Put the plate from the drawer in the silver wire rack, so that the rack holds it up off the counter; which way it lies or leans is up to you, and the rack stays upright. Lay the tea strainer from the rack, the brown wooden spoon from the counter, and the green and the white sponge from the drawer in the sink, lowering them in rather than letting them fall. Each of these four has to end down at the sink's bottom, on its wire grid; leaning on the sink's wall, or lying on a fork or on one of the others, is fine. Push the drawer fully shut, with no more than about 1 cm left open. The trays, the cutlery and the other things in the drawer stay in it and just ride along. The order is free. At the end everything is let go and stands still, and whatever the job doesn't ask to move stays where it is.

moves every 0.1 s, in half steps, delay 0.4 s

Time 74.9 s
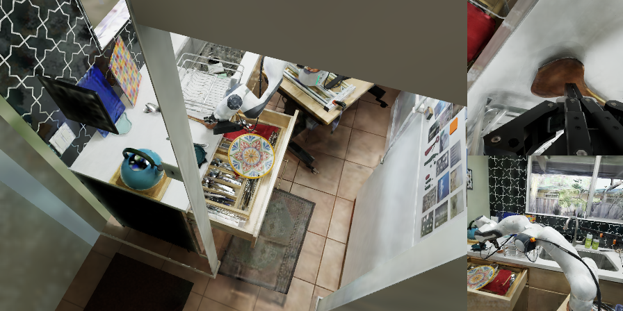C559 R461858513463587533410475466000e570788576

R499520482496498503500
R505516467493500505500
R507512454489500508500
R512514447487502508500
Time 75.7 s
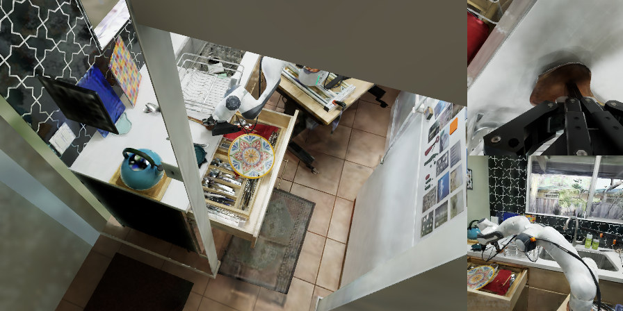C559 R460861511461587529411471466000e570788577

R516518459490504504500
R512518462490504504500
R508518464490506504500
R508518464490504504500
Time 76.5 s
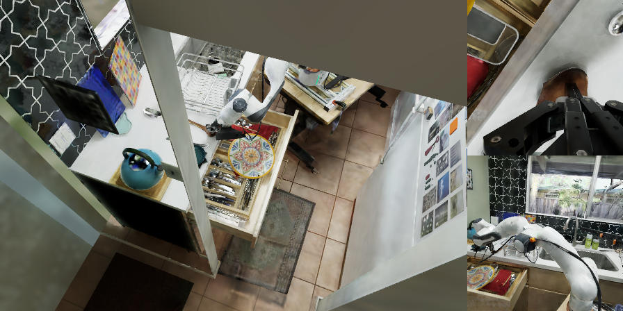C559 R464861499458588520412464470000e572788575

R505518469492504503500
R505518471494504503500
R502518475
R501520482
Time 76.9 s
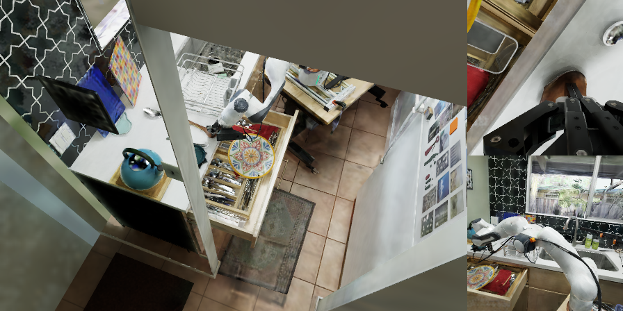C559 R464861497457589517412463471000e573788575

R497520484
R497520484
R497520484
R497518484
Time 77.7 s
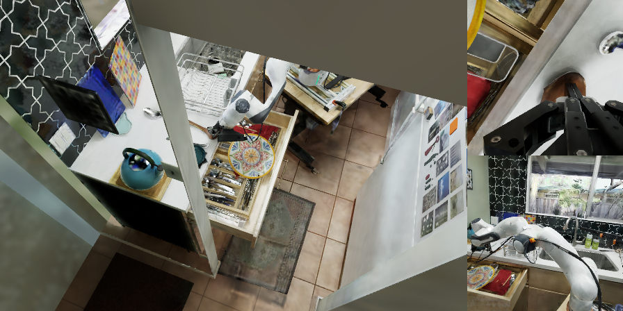C559 R465861494457589515412461474000e573789574

R498514502
R498514502
R498514502
R498514502498504500500
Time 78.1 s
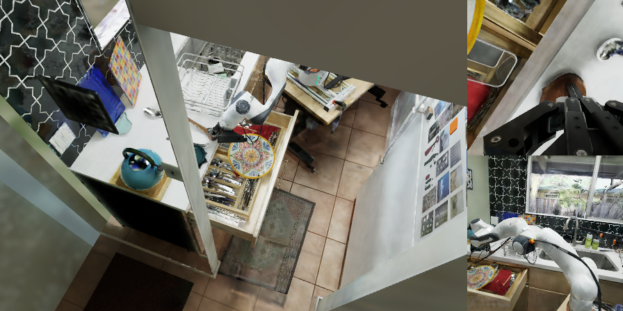C559 R465862493456589515412461474000e573790574

R498514502496510501500
R498514502492512503500
R499514504492514503500
R501510504494510503500
R501504508498506500500
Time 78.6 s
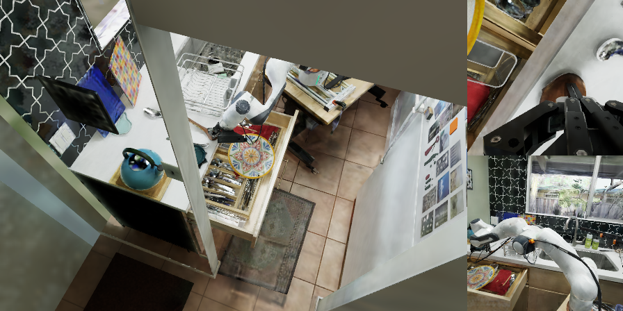C559 R465862493456589515411460475000e573790574

R502500510
R502494510
R502490510
R502484510
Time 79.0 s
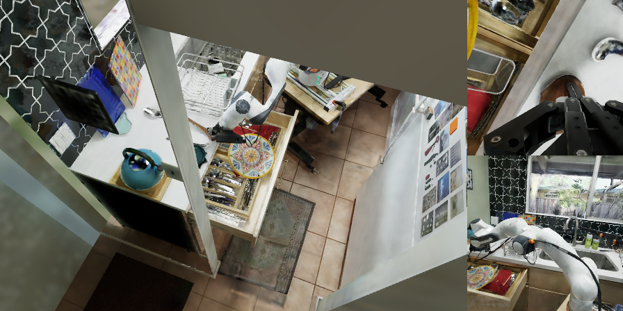C559 R465862492456589513411458482000e573790574

R498466514506494499500
R493446519510486500500
R488442526518472497540
R485442535523464494540
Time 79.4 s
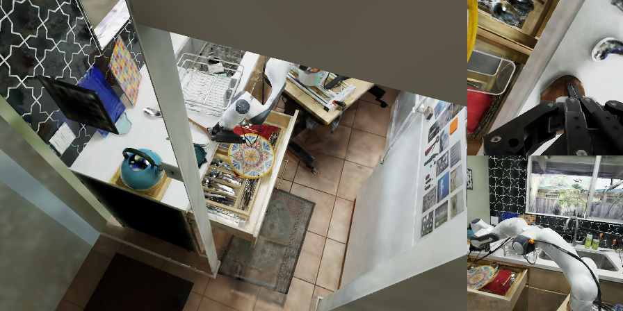C559 R465862492456589513411459482000e573790574

R483450541529458491536
R481458546531456491526
R481464546533454489516
R483466543533454489507
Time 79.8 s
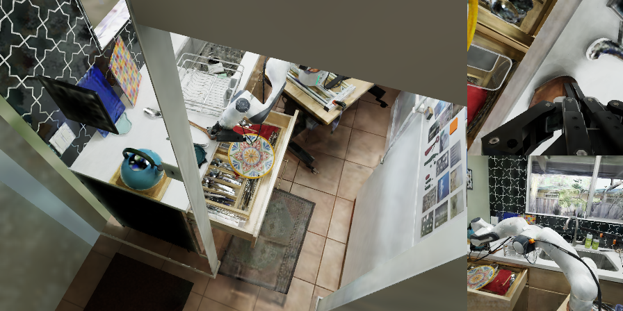C559 R464858492455589512413460472014e573789574

R484466541533456489500
R484464539531458491500
R487466533527466493500
R485468533525468494500
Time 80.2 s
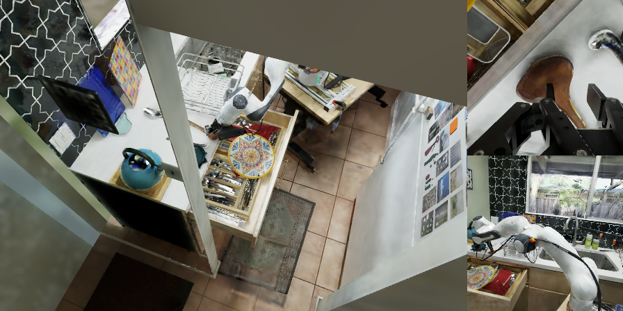C559 R462856496457589514420469449040e572788575

R485470533525468494500
R485472531523472494500
R484474529519476495500
R486474527518480497500
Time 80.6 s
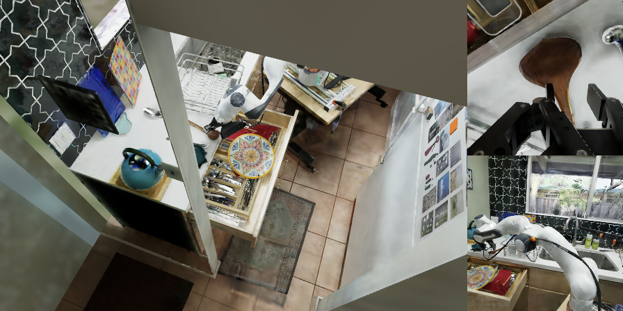C559 R460855499457589516429479433041e570788576

R487476522514486498500
R489478522512490500500
R489478520510494500500
R489480518508496501500
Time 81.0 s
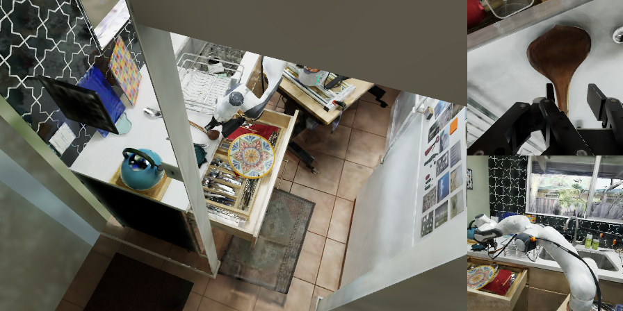C559 R460854500458589518437486424041e570788577

R489480518508496501500
R489480518508496501500
R490482516506496501500
R493488509
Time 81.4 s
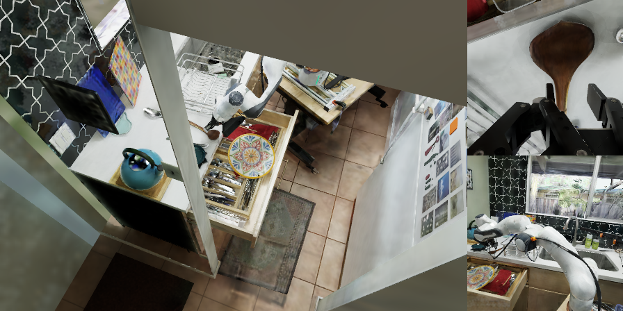C559 R460854501458589518439487422041e569788577

R499494504
hold
hold
hold
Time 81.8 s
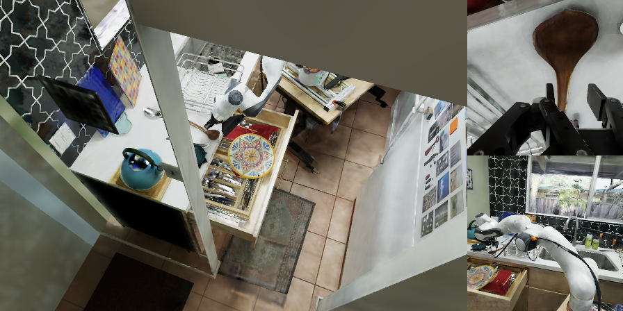C559 R458851503457588520441489420041e569788577

hold
hold
hold
R491516506505498505500
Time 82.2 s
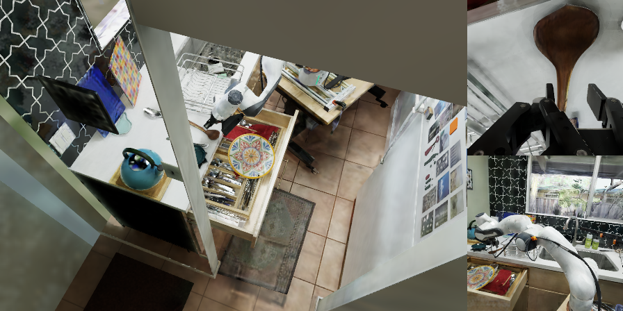C559 R458851503457588520441490420041e569788577

R481534509508496511500
R474548512508494513500
R467558509508494513500
R465556510504496512500
R463548510502498510500
R470534505499500508500
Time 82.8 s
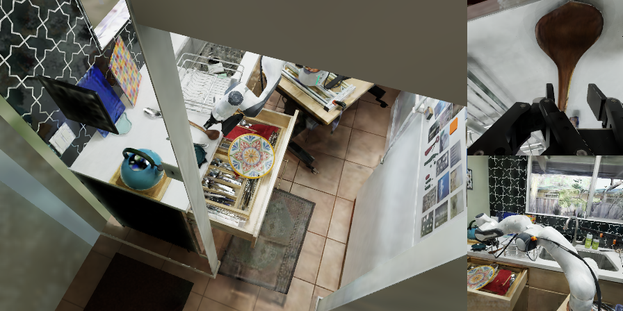C559 R457853504455587522442491419041e568789577

R478522502497500507500
R484514499497502507500
R485510496497502505500
R487508496497502505500
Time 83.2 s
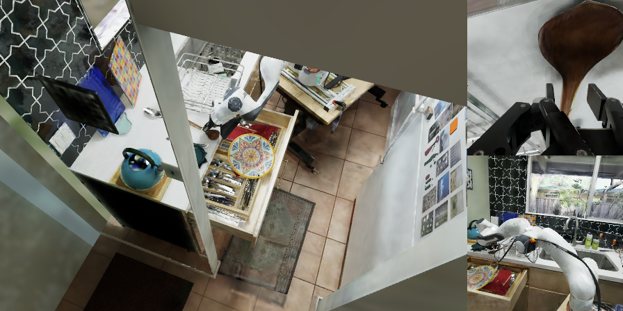C559 R453861506453585524444492417041e568792577

R487506496495502505500
R487506496495502507460
R487504496495502507460
R487506496497502505464
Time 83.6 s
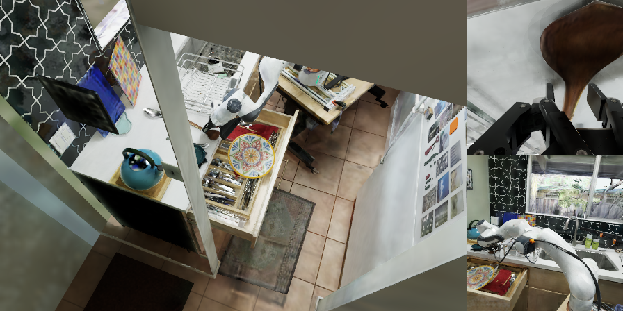C559 R453862506453585524444493417041e567793577

R490506500497502505474
R494506499498500502476
R497506496498500502476
R502506498500500500476
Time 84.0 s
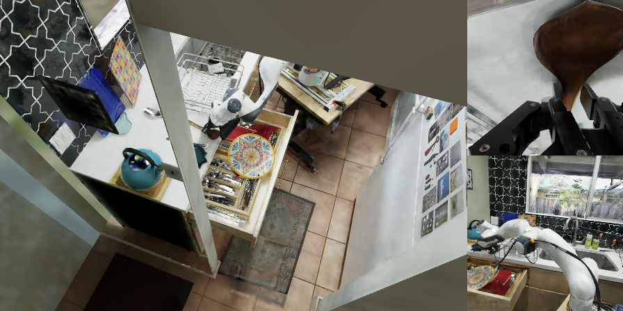C559 R452862506452584524444491418024e567793577

R504506499
R504506499
R504506499
R504506499
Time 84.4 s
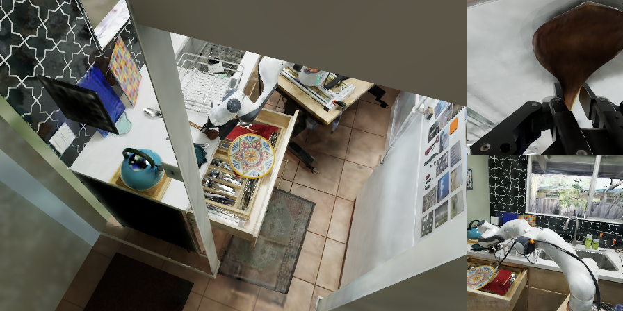C559 R451862506450584523444489418024e567793577

R508500499
R510492498
R531490491
R550490484
R577488477499498496490
R597488474497496494490
R590488483499496494490
R598484490499496492490
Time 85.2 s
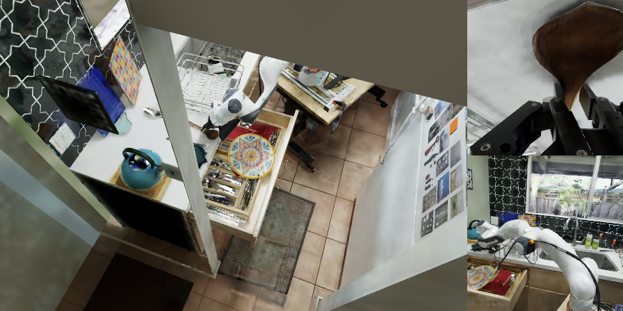C559 R452862505450583523444489418024e569792576

R600480492499496492490
R592478495497496492490
R592446493497496492490
R588414494497496492490
